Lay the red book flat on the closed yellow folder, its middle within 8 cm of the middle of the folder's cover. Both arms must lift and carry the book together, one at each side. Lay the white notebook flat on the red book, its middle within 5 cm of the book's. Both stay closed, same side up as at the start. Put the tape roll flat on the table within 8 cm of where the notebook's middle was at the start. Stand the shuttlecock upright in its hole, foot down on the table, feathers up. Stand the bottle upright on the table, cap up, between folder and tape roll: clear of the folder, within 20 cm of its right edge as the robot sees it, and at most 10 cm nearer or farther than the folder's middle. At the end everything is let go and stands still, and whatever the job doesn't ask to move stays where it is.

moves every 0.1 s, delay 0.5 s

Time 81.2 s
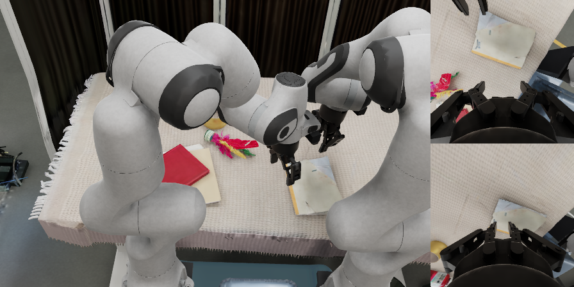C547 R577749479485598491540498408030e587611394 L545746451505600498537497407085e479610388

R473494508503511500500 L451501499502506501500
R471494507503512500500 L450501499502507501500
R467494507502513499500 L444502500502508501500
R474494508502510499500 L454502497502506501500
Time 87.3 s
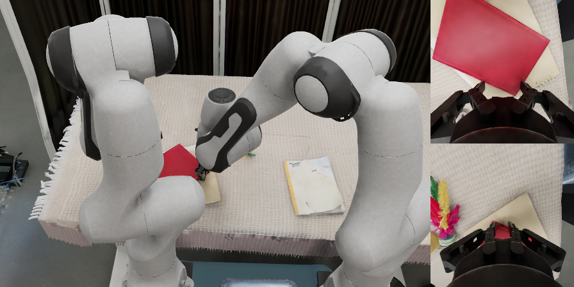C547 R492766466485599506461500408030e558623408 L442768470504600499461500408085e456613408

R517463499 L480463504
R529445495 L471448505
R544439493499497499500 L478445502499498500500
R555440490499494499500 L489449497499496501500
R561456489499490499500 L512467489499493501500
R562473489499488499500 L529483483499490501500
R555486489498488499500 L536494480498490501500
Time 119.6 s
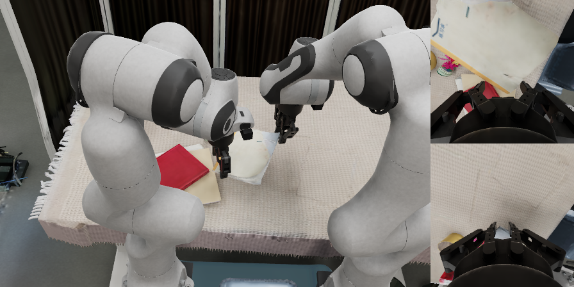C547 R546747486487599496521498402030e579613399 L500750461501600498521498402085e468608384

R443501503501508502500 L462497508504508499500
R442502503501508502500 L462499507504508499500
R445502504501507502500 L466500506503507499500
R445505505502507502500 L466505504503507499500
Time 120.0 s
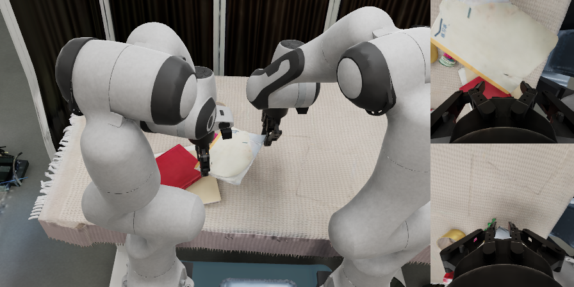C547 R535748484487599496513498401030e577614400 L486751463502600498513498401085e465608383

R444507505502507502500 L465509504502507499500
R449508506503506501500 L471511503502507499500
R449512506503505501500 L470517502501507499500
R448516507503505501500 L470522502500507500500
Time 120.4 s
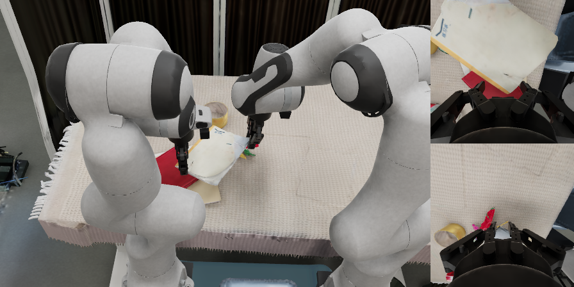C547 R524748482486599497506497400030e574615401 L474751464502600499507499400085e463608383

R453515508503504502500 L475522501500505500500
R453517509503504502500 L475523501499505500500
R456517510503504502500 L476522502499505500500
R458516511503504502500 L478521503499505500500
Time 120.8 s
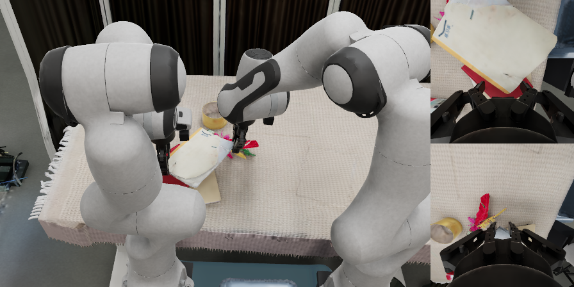C547 R513751479486599498500498400030e570616403 L462753465504600500501500400085e461608385

R463513513503504502500 L484518503500503500500
R468512514503503502500 L489517502
R472510515503502502500 L493516501500502499500
R474509516503502502500 L496514501
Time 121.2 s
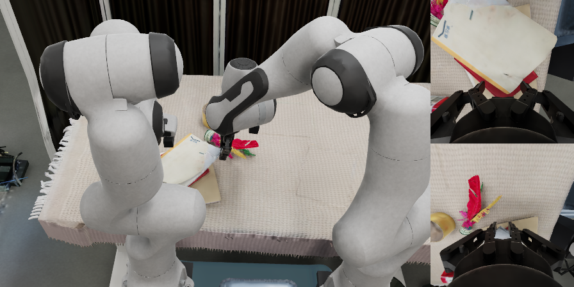C547 R504756477486599499496498400030e565619406 L452759465503600500496500400085e459609392

R475508516503502502500 L498513500
R476507516504502502500 L498512500499502500500
R478505516504501502500 L500510500
R480506516504501502500 L502510500
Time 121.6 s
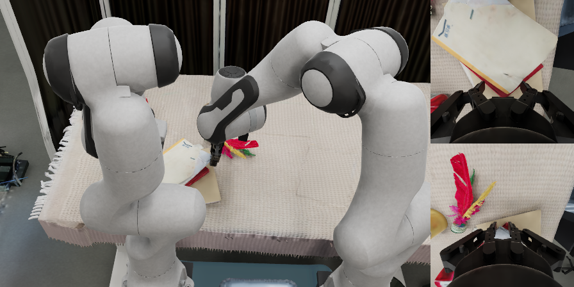C547 R498761475486599499493498400030e562622409 L446763465503600500493500400085e459610399

R482507517504501502500 L504510500
R483506517503501502500 L506510499
R484504517503501501500 L507508499
R485501518503501502500 L508506499
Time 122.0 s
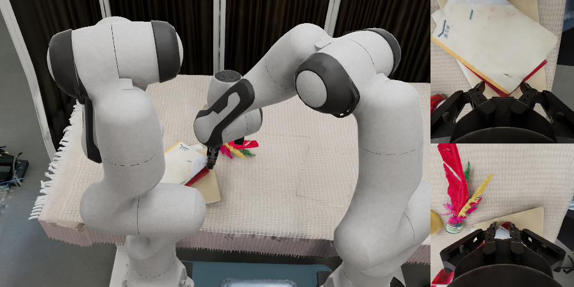C547 R496763475486599499492498400030e560624411 L444766466503600500491500400085e459611403

R486500518504501502500 L509504499
R486500518504500502500 L509503499
R486500517503500502500 L508502499
R487500514 L507502500
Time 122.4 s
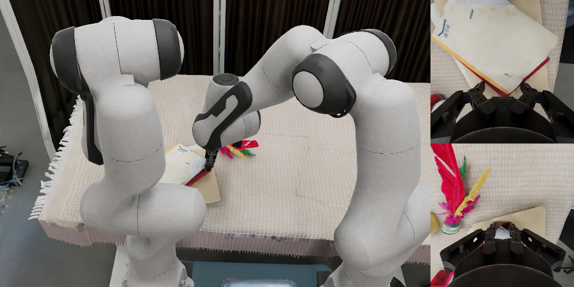C547 R495765475486599499492498400030e559625412 L443768466503600500491500400085e459612406

R487500510 L506501499
R488499508 L506500498
R488499508 L506500498
R488499508 L506499499
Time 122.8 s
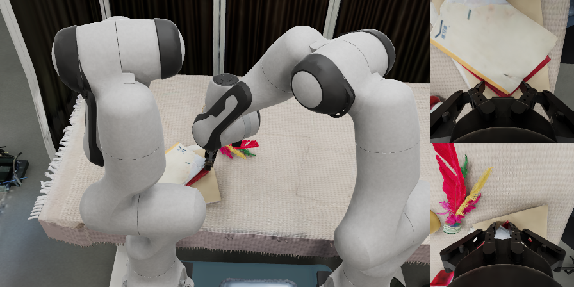C547 R495765477485599500492499400030e559625412 L443769466503600499491500400085e459612407

R488499508 L506499499
R488499508 L506499499
R488499508 L506500498
R488499508 L506500498
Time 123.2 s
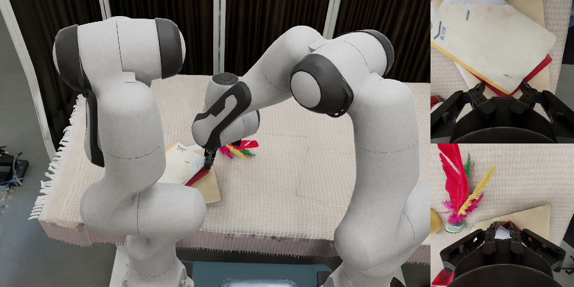C547 R494765477485599500492499400030e558626413 L443769466503600500492500400085e460612408

R488499508 L506499498
R488499508 L506499499
R488499508 L506499499
R493500507 L499499497
R498500506 L492498496
R507499506 L483495495
R516498505 L473493494
R522493506 L472478494
R528489506 L475464493
R530486505 L481456493
R525465503 L487447496501495498500
R520445501 L490443498501492498500
R516441510500495499500 L491454505502485497500
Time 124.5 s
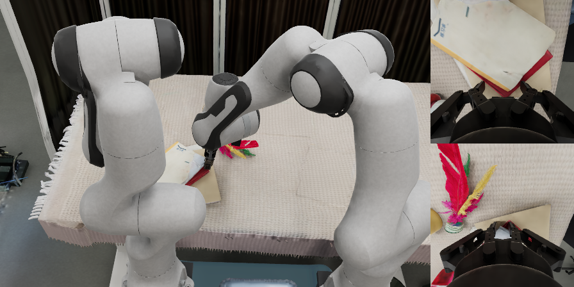C547 R496765478485599501491500400030e559625413 L439767466502600500490500400085e458611404

R516444519500491498500 L490467511502480497500
R515461518500491498500 L491482507501483498500
R515481529500489496500 L491492506500483497500
R515495537499486495500 L492497507499482497500
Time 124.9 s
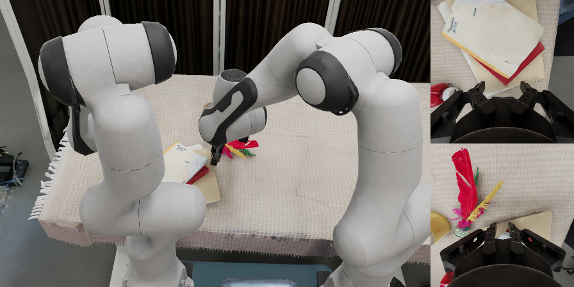C547 R500761481485599502490501400030e562623411 L436757468504600500492500400085e457609396

R514503546499484494500 L492498511499481496500
R511505538499488496500 L492500508499486497500
R509507542499488495506 L492500510499486497500
R509507545499486495506 L493501512499484497500
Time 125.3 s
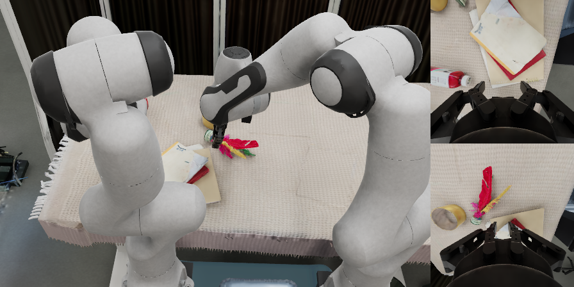C547 R501747485485599503498503400030e566619407 L435748473505600505507505400085e457608388

R508506551499484494500 L493500515499482497500
R508504542499487496500 L493500511499486498500
R509505545499487496500 L492501512499485498500
R510505547499485495500 L492500514500483498500
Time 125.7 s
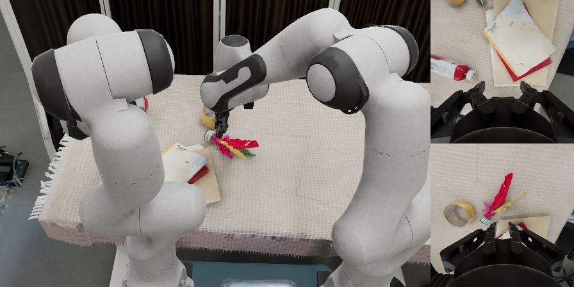C547 R503747496490599502511503401034e565623413 L434747478508599508524506403085e457609390

R510504552499484494500 L491500516500481497500
R509503542499488495500 L492501512500486498500
R509504541499489496500 L491500517501483498500
R509504539498488496500 L490500522501478498500
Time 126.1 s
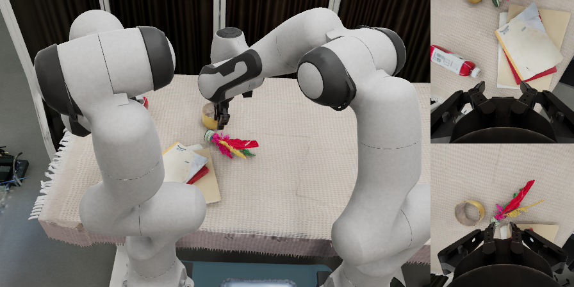C547 R503749508494600502524503403036e563629420 L434746483509599510538506407085e457609393

R509502531498490497500 L489499528502474497500
R509501523499494498500 L489499531502472497500
R509500514499496498500 L489499532502471497500
R509499509499497498500 L488499532502471496500
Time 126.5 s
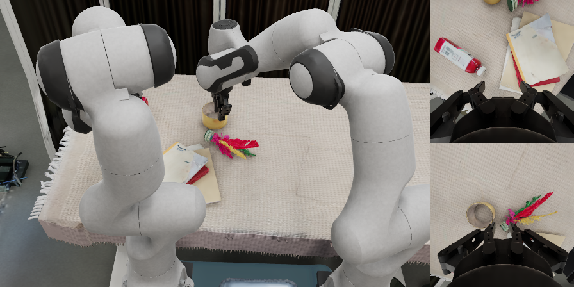C547 R504750517497600502534503406036e561634425 L433746487511599513549506413085e457609396

R510497506498498498500 L488499533502471496500
R509497506 L486499533502471496500
R508497505 L486499533502470497500
R507499505 L486499531502472497500
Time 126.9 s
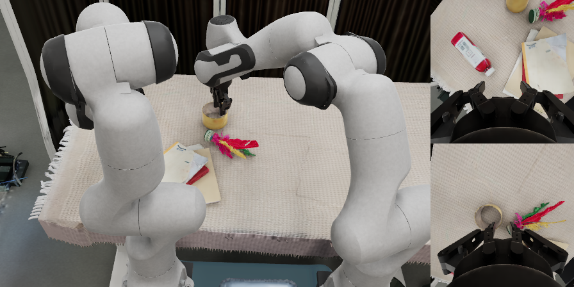C547 R504751523499600502540502409036e560638429 L433744497510598519573506431085e457611401

R504501502 L487500523502478498500
L487500519502481498500
L487500516501483498500
R498500499 L487499515501484499500
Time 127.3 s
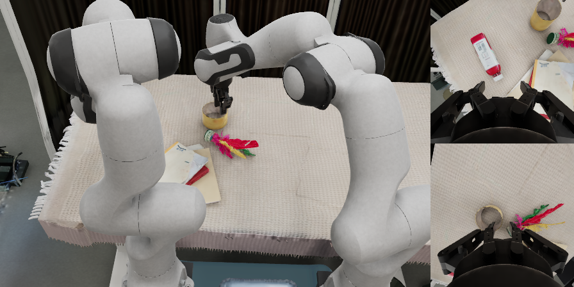C547 R505750524500600500542500409036e560639430 L432743506509597524587504451085e458612406

R498499499 L487498513501486499500
R498499499 L487499511501488500500
R498499499 L487499509501489500500
R499499499 L487499508501489500500
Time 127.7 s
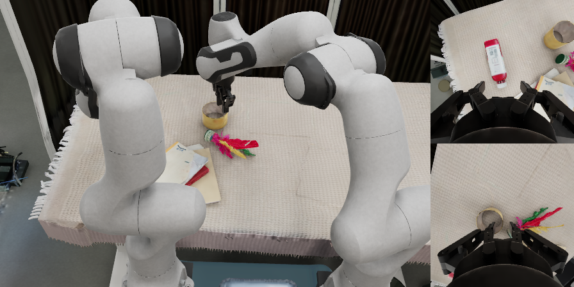C547 R507751525500600500542500409036e561640430 L431743513507596528595502469085e459614411

L487498509501489499500
L486498507501491499500
L486499505500493500500
L486499502500495501500
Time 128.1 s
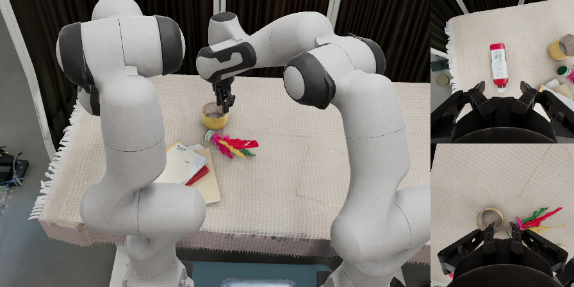C547 R506750525500600500542500409036e561640430 L431743517505595530598501480085e459615414

L487499500500496501500
L487499499500497501500
L487499498500497501500
L488499498
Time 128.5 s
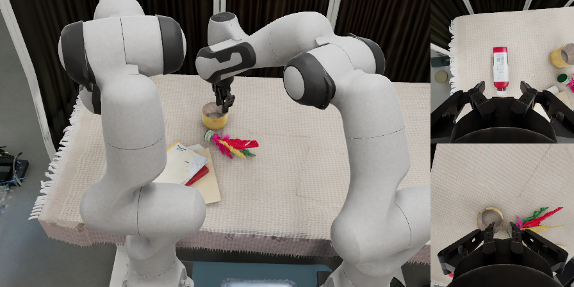C547 R506750525500600500542500409036e561640430 L431742519505595531599499486085e460615415

L491499499
L496500499
hold
hold
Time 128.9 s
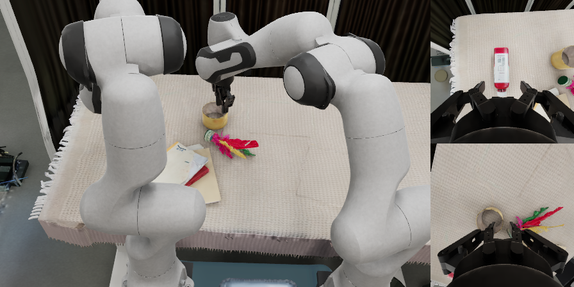C547 R506750525500600500542500409036e561640430 L430742520504595531599499488085e460615415

hold
hold
hold
hold
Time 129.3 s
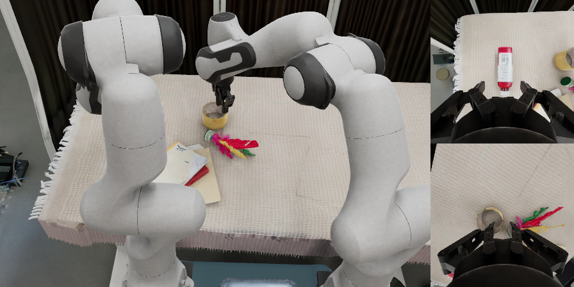C547 R506750525500600500542500409036e561640430 L428742519504595531599500490085e459615415

hold
hold
hold
R500510499
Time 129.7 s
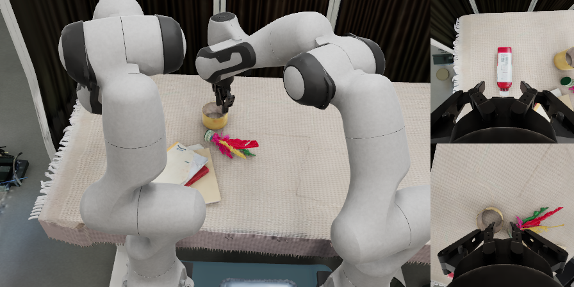C547 R506750525500600500542500409036e561640430 L428742519503595531599500490085e460615415

R499522499
R499532499
R498539499
R497539501
R496534503
R496528504503500501500
R496522505503500501500
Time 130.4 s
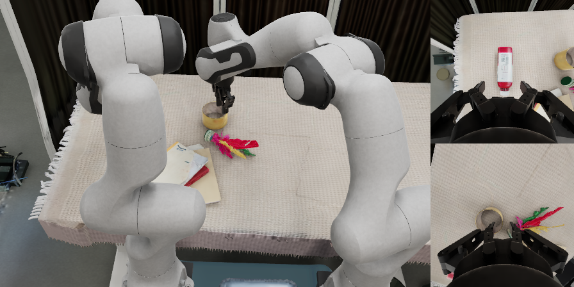C547 R506753524501600499542498409036e560641431 L428742519503595531599500489085e459615415

R496517505503500501500
R496515505503500501500
R496515506503500501500
R496517506503500501500
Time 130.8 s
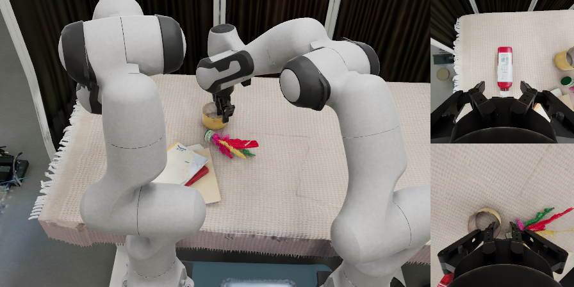C547 R507762523501600497542497409036e559644433 L428742519503595531599500489085e459615415

R496518506503500501500
R496516506503500501500
R496513506503500501500
R496510506503500501500
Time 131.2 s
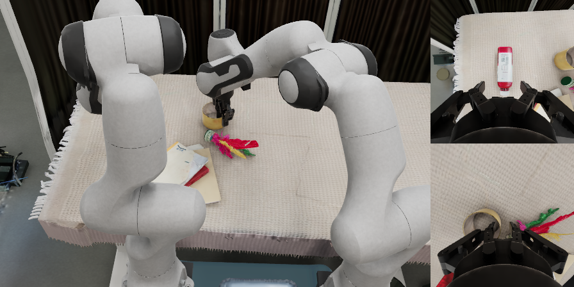C547 R506764523501600497542497409036e559646434 L428742519503595531599500489085e459615415

R496508506503500501500
R497507505
R498505503
R500503502
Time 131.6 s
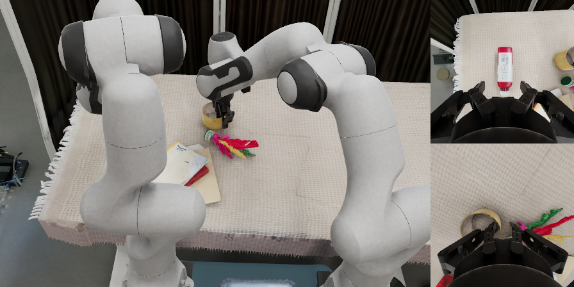C547 R506767523500600498542498409036e559647435 L428742519503595531599500489085e459615415

R500500502
R501499502
R501499501
hold
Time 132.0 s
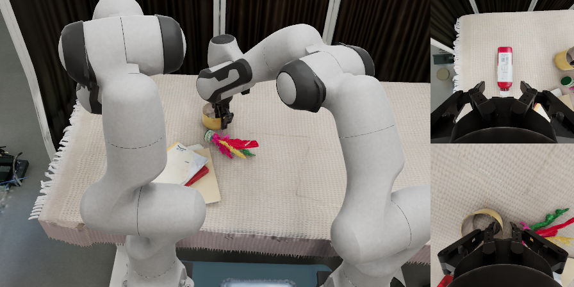C547 R505769524499600499542500409036e558648435 L428742519503595531599500489085e459615415

hold
hold
hold
R500500499500500500464
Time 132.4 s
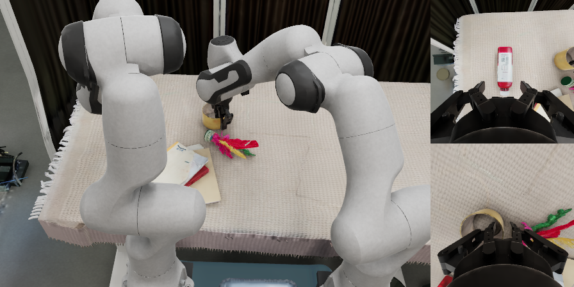C547 R505769525500600500542500409036e558648435 L428742519503595531599500489085e459615415

R500500499500500500464
R500500499500500500468
R500500499500500500478
R500500500500500500487
hold
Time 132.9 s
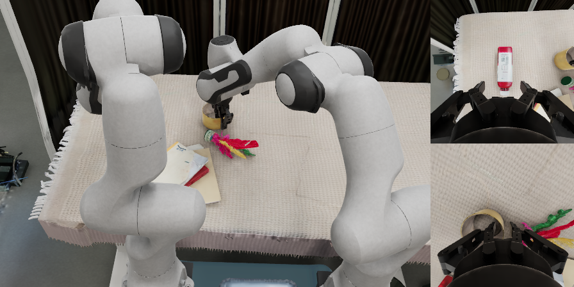C547 R505769525500600500542500409032e558648435 L428742519503595531599500490085e459615415

hold
hold
hold
hold
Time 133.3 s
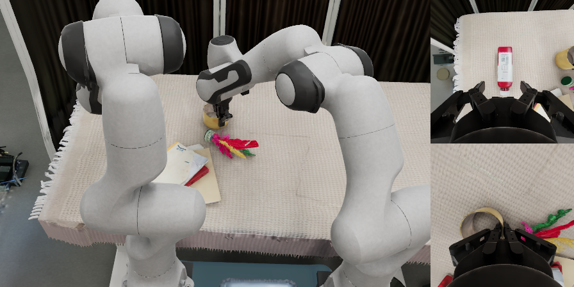C547 R505769525500600500542500409005e558648435 L428742519503595531599500490085e459615415

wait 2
R500494500
R500488500
R500476499
R501465499
R501468497
R502475495
R503485493
R503493492
R503496491
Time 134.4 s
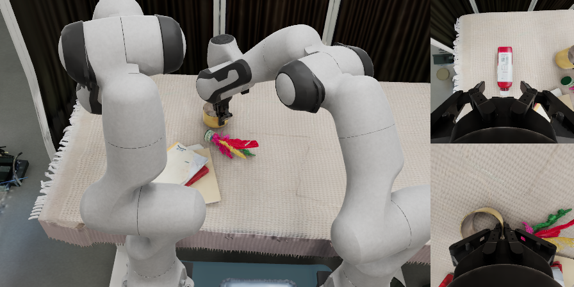C547 R505765526499600502542502409005e558647435 L428743519503595531599500490085e459615415

R503496491
R502495493
R501495494
R500496495
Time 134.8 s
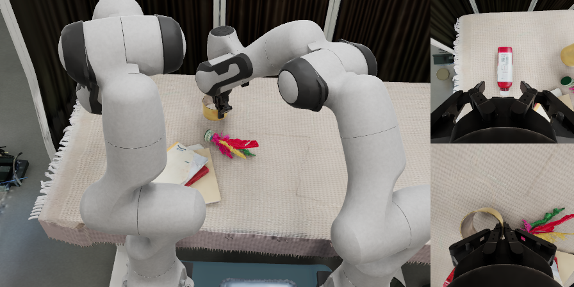C547 R505761527499600502542502409005e559645434 L428742519503595531599500490085e459615415

R500497496
R500499497
hold
hold
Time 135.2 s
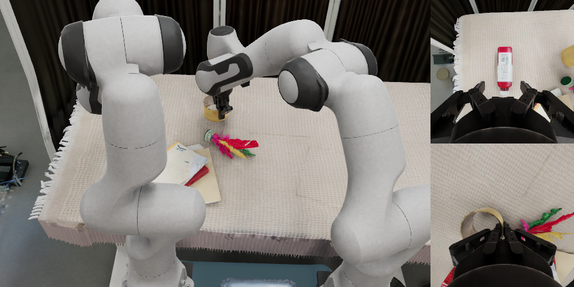C547 R505761526500600501542501409005e559645433 L428742519503595531599500490085e459615415

hold
hold
hold
hold
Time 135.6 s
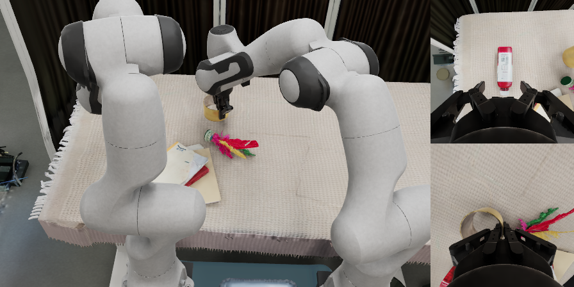C547 R506760525500600500542500409005e559644433 L428742519503595531599500490085e459615415

hold
hold
hold
hold
R506490496500501500496
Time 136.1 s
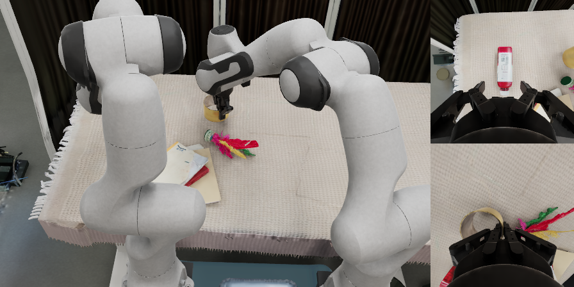C547 R506760524500600500542500409005e560643432 L428742519503595531599500489085e459615415

R513480491500504500496
R525481482500507500496
R535485474500510500496
R542491469500513499496
R534496474501511499496
R534498473502511499496
R535498472502512500496
R539498470502513500496
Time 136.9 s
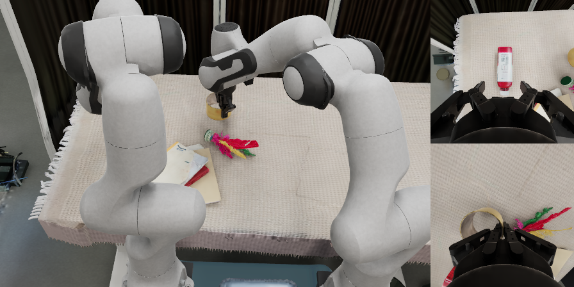C547 R511756521499600499536499407005e563638429 L428742519503595531599500489085e459615415

R532497476502510500496
R534496476502511500496
R535495475502512500496
R538496472502513500496
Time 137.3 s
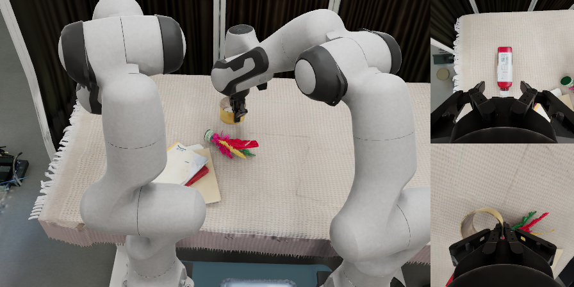C547 R520756515500600498528498404005e566632425 L428742519503595531599500489085e459615415

R531496478503511499496
R532495477503511499496
R533495475503512500496
R537496473502513500496
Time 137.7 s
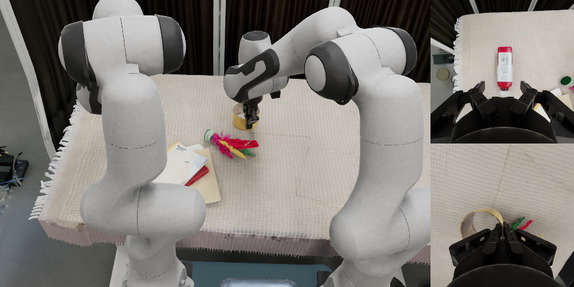C547 R531756506500600498516498401005e570626419 L428742519503595531599500489085e459615415

R531496478502511500496
R532495478502511500496
R533495477503512500496
R536495475503513500496
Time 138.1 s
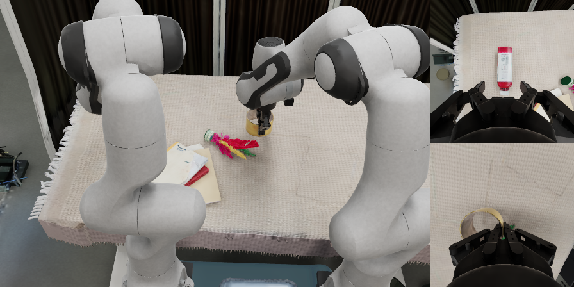C547 R540756500500600498507498400005e573622415 L428742519503595531599500489085e459615415

R529495480503510500496
R530495479503511500496
R532494478503512500496
R536495475502513500496
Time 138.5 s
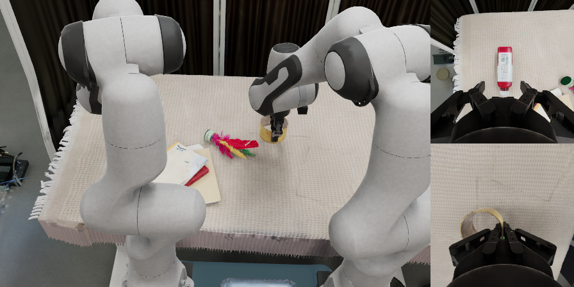C547 R550756493500600498497498400005e576618409 L428742519503595531599500489085e459615415

R529495481502511500496
R530495480503511501496
R531494479503512501496
R535495476503513500496
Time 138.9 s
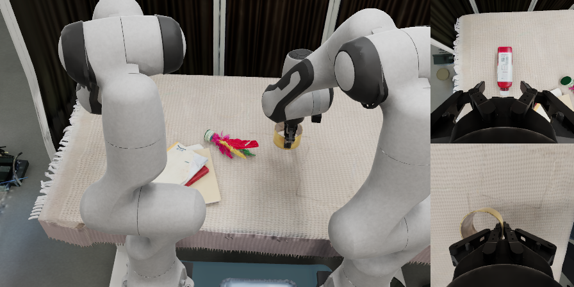C547 R561756485501600498485498401005e580615403 L428742519503595531599500489085e459615415

R528495481503510500496
R530494481503510500496
R532494480503511500496
R536495477503513500496
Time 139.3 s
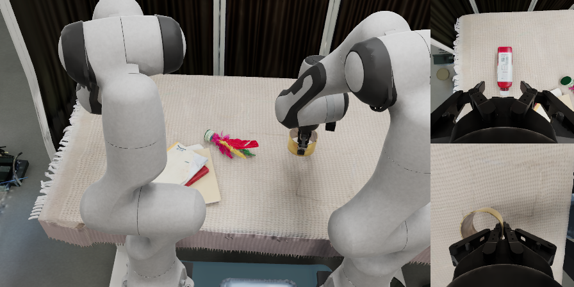C547 R569756479500600498476498403005e583613399 L428742519503595531599500489085e459615415

R529495482503510499496
R530496481503510499496
R532497481503511499496
R532498482503511499496
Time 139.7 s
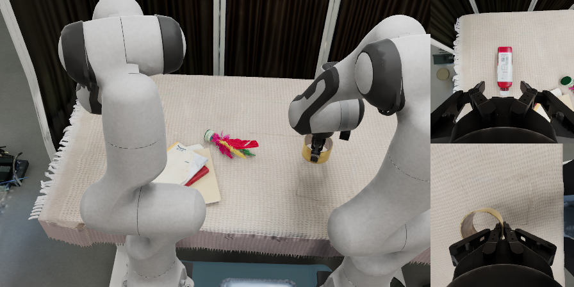C547 R579756472500600498466498406005e586611393 L428742519503595531599500489085e459615415

R530506483503510499496
R525511487503508499496
R517511492503505499496
R510514498502503498496
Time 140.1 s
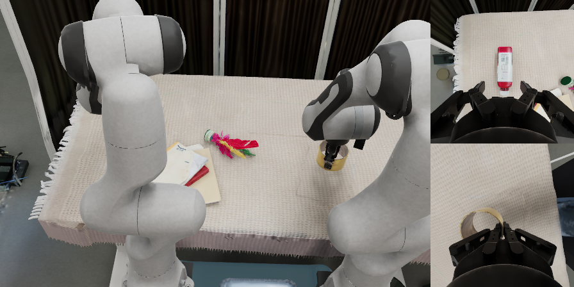C547 R588757465499600498456498410005e588609388 L428742519503595531599500489085e459615415

R506516503
R505518506
R504519507
R503517507
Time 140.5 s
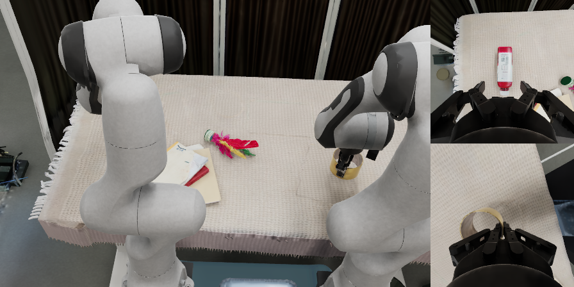C547 R596759458499600499448498415005e590609387 L428742519503595531599500489085e459615415

R503515508
R502514509
R501513510
R500512510
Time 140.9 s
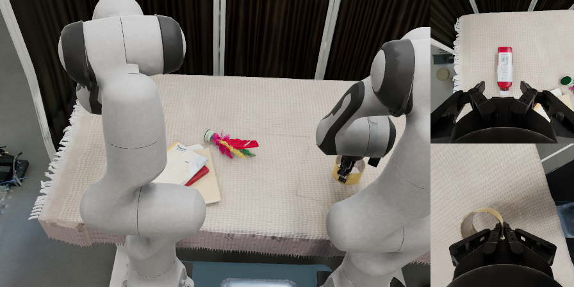C547 R596763458500600499448499415005e590610389 L428742519503595531599500489085e459615415

R500510511
R501507511
R501504511
R501503512
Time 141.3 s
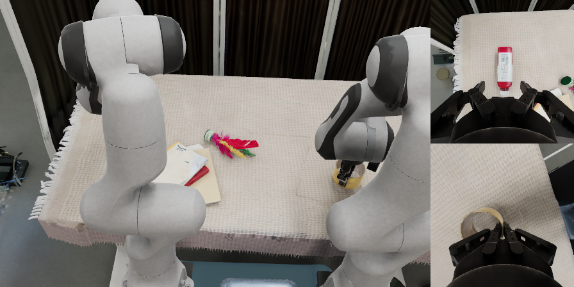C547 R597766457500600499446499416005e590611394 L428742519503595531599500489085e459615415

R501502512
R501502512
R501503510
R500503507
